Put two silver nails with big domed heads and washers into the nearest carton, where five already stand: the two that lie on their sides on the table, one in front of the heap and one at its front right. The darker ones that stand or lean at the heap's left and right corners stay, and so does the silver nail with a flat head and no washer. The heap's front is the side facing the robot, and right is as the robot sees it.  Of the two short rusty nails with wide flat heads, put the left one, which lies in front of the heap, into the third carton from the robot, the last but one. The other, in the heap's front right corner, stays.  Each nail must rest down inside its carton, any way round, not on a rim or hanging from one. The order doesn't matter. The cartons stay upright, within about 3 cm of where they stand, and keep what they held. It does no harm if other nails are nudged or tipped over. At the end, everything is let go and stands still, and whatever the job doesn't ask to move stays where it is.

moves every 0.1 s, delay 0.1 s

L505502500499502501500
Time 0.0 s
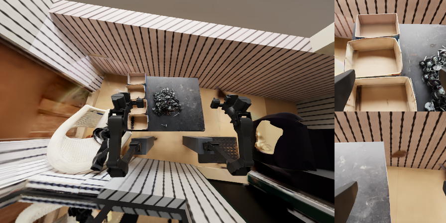C577 R601656310504562578600499495086 L445658313502565576600500498085

L519508500497509504500
L537515499495518508500
L554522495492527512500
L567527488491534515500
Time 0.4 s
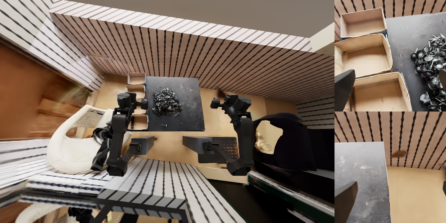C577 R601656310504562578600499495086 L455662312510569572598507480085

L573530479491538517500
L576531470492541518500
L573531462493543518500
L566529457495542517500
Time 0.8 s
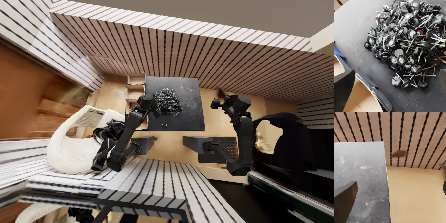C577 R601656310504562578600499495086 L488676299528583549562523425085

L556526456496539516500
L544522458498534513500
L531516466499526510500
L518509479499515506500
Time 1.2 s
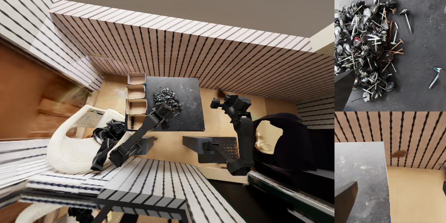C577 R601656310504562578600499495086 L506685282532590530515527405085

L507503492500506502500
L501500499
hold
hold
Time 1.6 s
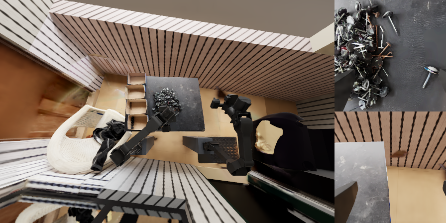C577 R601656310504562578600499495086 L508687280531591528510527404085

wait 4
L500510498498503504500
L495536492493509513500
L489562483487517522500
L482574475483522526500
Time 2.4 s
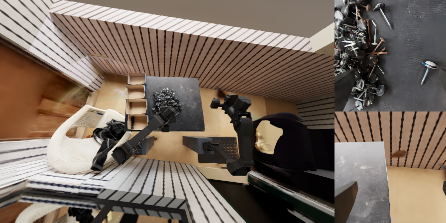C577 R601656310504562578600499495086 L506695278523595521500522402085

L478565473483521523500
L483542480488515515500
L492517491495507506500
L498504499
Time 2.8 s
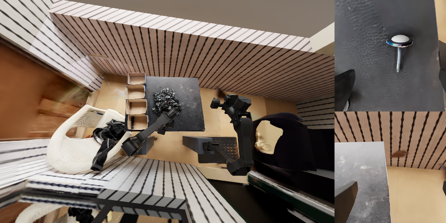C577 R601656310504562578600499495086 L499716269499600499471499404085

hold
hold
hold
hold
L501503499500500501460
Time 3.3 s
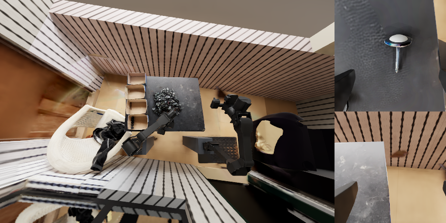C577 R601656310504562578600499495086 L499716269499600499472499404085

L500506499499499501460
L501507499499499500460
L501507499500499500471
L501507499500500500493
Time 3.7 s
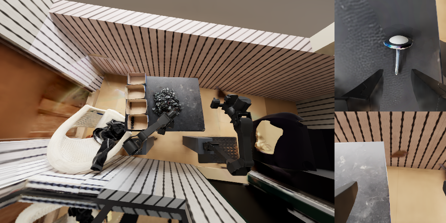C577 R601656310504562578600499495086 L499719269499600499472499404022

L501507499
L501507499
L501506499
L501510500
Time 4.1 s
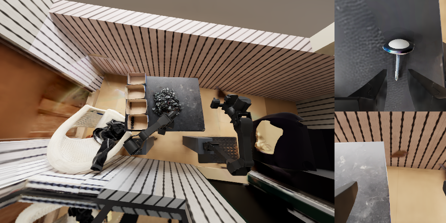C577 R601656310504562578600499495086 L499721269499600499472498404020

L500513500
L500512500
L500508500
L500505500
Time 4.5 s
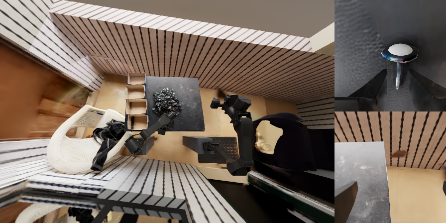C577 R601656310504562578600499495086 L499725269499600499472498404020

L501503500
L500502500500499500480
L500501499500499500480
L500500500500500500493
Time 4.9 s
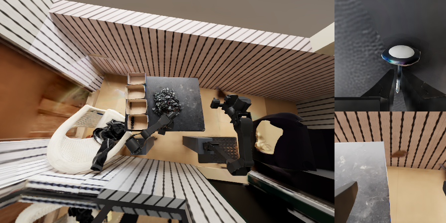C577 R601656310504562578600499495086 L499727269499600499473498404001

hold
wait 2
L500494499
L501488500
L500485500
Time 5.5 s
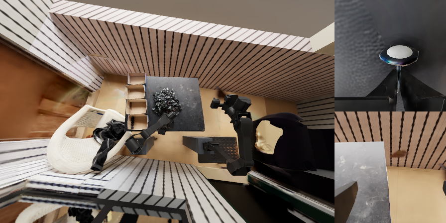C577 R601656310504562578600499495086 L500725269499600499473499404001

L500486500
L500486500
L501486500
L500486500
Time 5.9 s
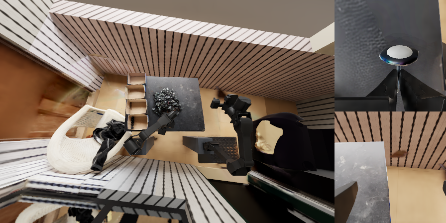C577 R601656310504562578600499495086 L500720269499600499473498404001

L499486500
L500486500
L500486500
L500486500
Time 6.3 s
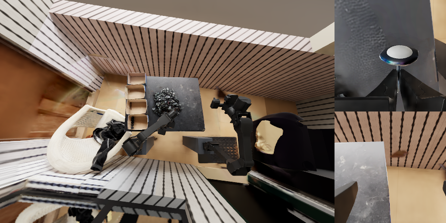C577 R601656310504562578600499495086 L500713269498600499473498404001

L500486500
L500486500
L500486500
L500492500
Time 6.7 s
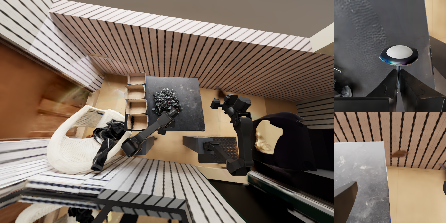C577 R601656310504562578600499495086 L500708269498600499473498404001

L499498500
hold
hold
hold
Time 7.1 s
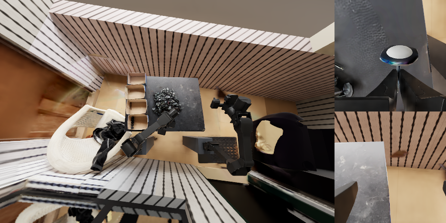C577 R601656310504562578600499495086 L500707269498600499473498404001

L497499502500497500499
L488499507500489500499
L476498514500479500499
L464497519500470500499
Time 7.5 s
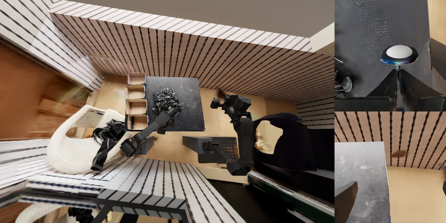C577 R601656310504562578600499495086 L497707271499600499482499402001

L455496520500462500499
L446496519500456500499
L441496515500452500499
L439497509500450500499
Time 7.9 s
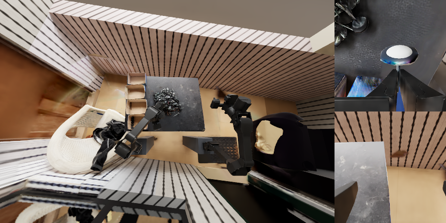C577 R601656310504562578600499495086 L475705280499600499544500410001

L439498503500449500499
L442498498500450500499
L448498493500454500499
L456498490500459500499
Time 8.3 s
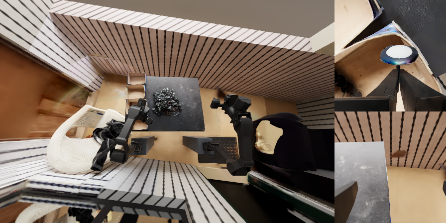C577 R601656310504562578600499495086 L452704281499600499592501460001

L464499489500465500499
L474500490500474500499
L485500494500485500499
L494500497500494500499
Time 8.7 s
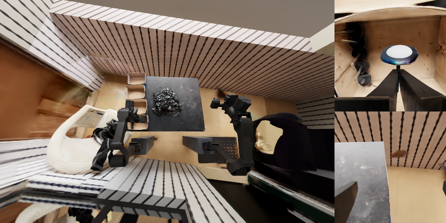C577 R601656310504562578600499495086 L441704277499600498600501496001

hold
hold
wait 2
L500506500
L498521501
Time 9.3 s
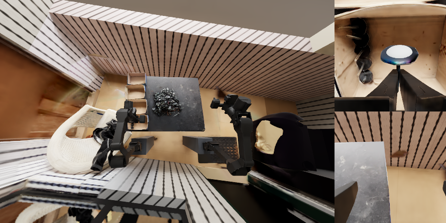C577 R601656310504562578600499495086 L440704277499600498600501497001

L497538500
L496546498
L497543495
L498529495
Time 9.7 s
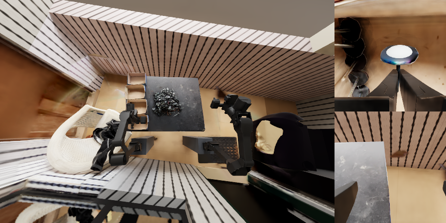C577 R601656310504562578600499495086 L439720276499600499600501498001

L499513497
L499503500
hold
hold
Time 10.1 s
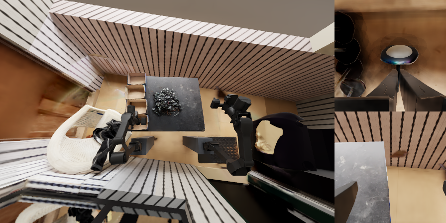C577 R601656310504562578600499495086 L439724275499600499600501498001

hold
L500500499499500500515
L500500499499500500515
L500500500500500500513
hold
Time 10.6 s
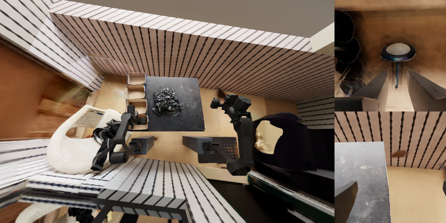C577 R601656310504562578600499495086 L439724275499600498600501497018

hold
hold
hold
hold
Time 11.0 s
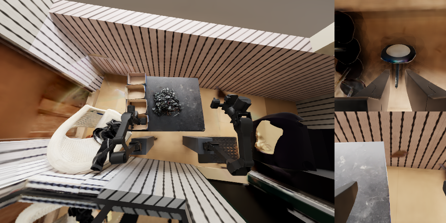C577 R601656310504562578600499495086 L439724275499600498600501498015

L500494500
L500488500
L500485501
L500485500
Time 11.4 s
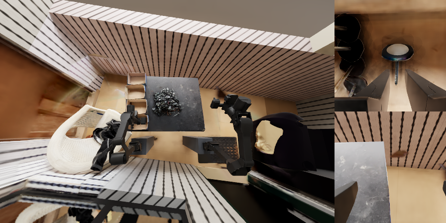C577 R601656310504562578600499495086 L439721275499600498600501498015

L500485501
L500485501
L500485500500500500505
L500485500500500500505
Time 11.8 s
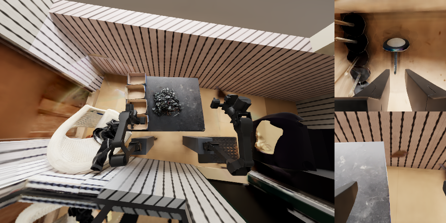C577 R601656310504562578600499495086 L439715275499600498600501498016

L500486500
L500486500
L500486500
L500485500
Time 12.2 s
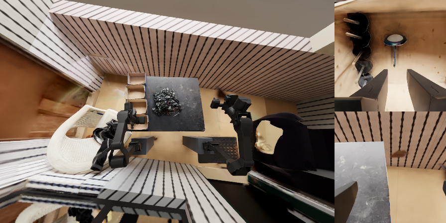C577 R601656310504562578600499495086 L439709275499600498600501498019

L500491500
L500497500
hold
hold
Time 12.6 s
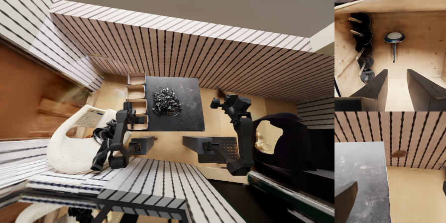C577 R601656310504562578600499495086 L439706275499600498600501497019

L503499504501501500500
L510497513501506500500
L521494526502511500500
L534493536503517500500
L548493543504521500500
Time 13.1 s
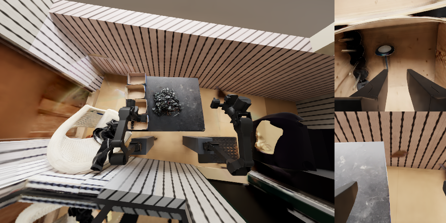C577 R601656310504562578600499495086 L445705282499600500599501487019

L563495545505524499500
L578497541505526499500
L591500533505528499500
L599503523505528498500
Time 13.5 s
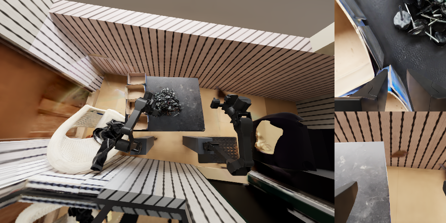C577 R601656310504562578600499495086 L477704300502600507586502450019

L603507509505527497500
L600509497504526497500
L590510487503523498500
L575511482503519498500
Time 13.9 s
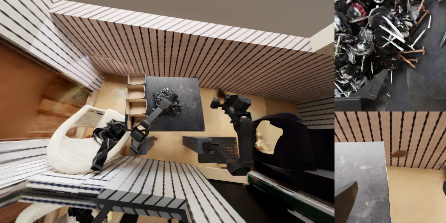C577 R601656310504562578600499495086 L512707300508599511566503425019

L557509482502514498500
L534506488501508499500
L513502496501503499500
L502501499
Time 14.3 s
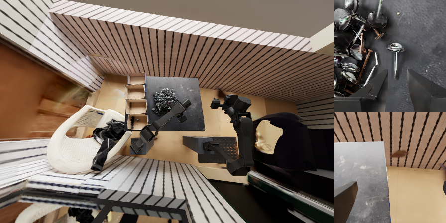C577 R601656310504562578600499495086 L532711294512599511552503414019

hold
hold
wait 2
L500508500497500503500
L499525501492500509500
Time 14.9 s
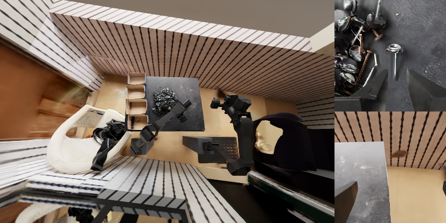C577 R601656310504562578600499495086 L532711294512599511552503414019

L498539500489500513500
L497536498490500511500
L498517498495500506500
L500503501
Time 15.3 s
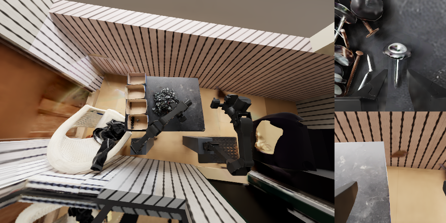C577 R601656310504562578600499495086 L531723293497600499551501414019

hold
hold
hold
L500504499
L501507499
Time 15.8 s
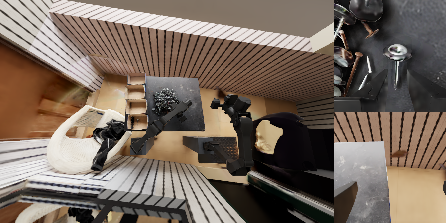C577 R601656310504562578600499495086 L531724293497600499551500414019

L500508499
L500507500
L500505500
L500504499
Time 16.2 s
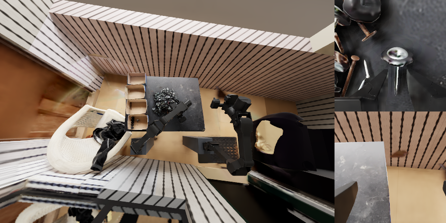C577 R601656310504562578600499495086 L531726293497600499551500414019

L500502499500500500481
L501500500500500499481
L500500500500500500493
hold
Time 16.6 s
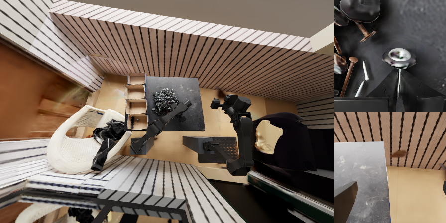C577 R601656310504562578600499495086 L531727293497600499551500414002

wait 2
L500494500
L499489500
L500486501502500498499
L500487501503500497499
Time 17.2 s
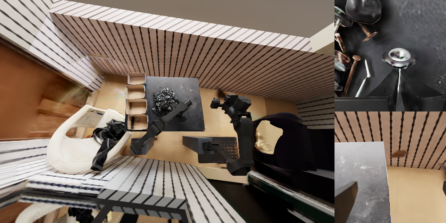C577 R601656310504562578600499495086 L531724293497600499551501414002

L501487500503500496499
L501487500503500496499
L500488500503500497499
L500488500503500497499
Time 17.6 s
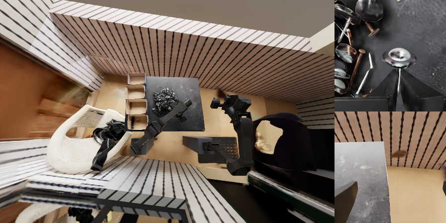C577 R601656310504562578600499495086 L531719293502600503551501414002

L500488500503500496499
L500488500503500496499
L501488500503500496499
L501487500503500497499
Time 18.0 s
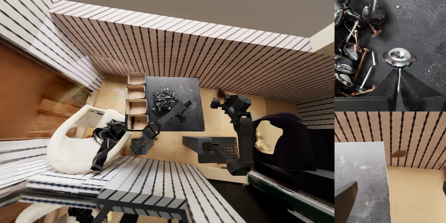C577 R601656310504562578600499495086 L531714293508599508552502414002

L500492500
L500497500
hold
hold
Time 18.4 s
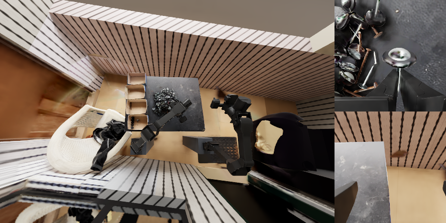C577 R601656310504562578600499495086 L531711293510599509552503414002

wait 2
L494499502
L475495507500501501499
L450489512500502503499
L427485512499504505499
L411485506499504505499
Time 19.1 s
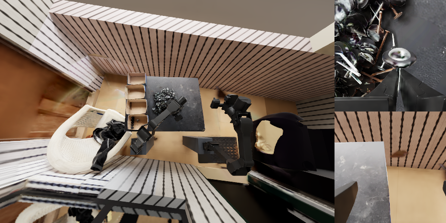C577 R601656310504562578600499495086 L514707298507599509550504413002

L401487495498504505499
L400490483497504505499
L405494470496505505499
L416500460496505504499
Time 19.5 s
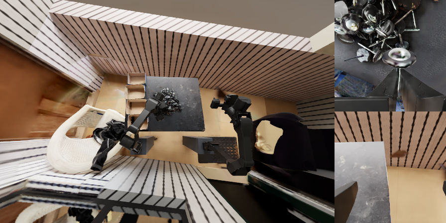C577 R601656310504562578600499495086 L480702294502600505545503411002

L431504456496505502499
L448507459496504501499
L464507466497503501499
L480505478
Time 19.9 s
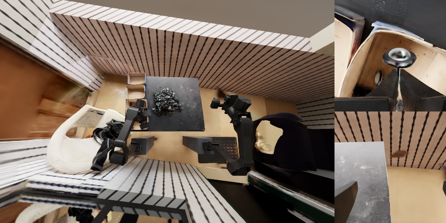C577 R601656310504562578600499495086 L453703278500600500539500408002

L492502491
L498500498
hold
hold
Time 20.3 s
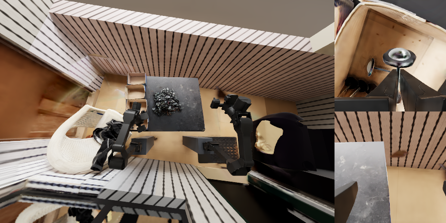C577 R601656310504562578600499495086 L450704275500600499539499408002

hold
hold
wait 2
L501506501
L501521503
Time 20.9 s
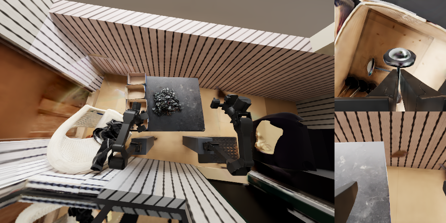C577 R601656310504563578600499495086 L450704275500600499539499408002

L501538504
L500547502
L500544499
L500530497
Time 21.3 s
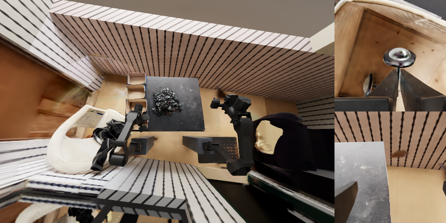C577 R601656310504563578600499495086 L450721275500600499539499408002

L500512498
L500502499
hold
hold
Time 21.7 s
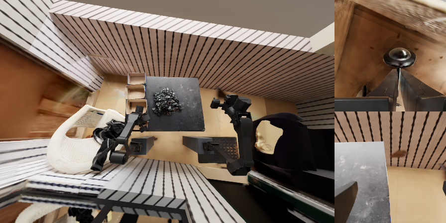C577 R601656310504563578600499495086 L450724275500600499539499408002

hold
hold
L500500501500500500515
L499500501500500500515
L500500500500500500513
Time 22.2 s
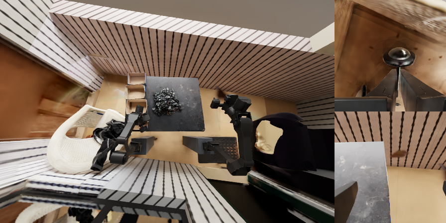C577 R601656310504563578600499495086 L450724275500600499539499408011

hold
hold
hold
hold
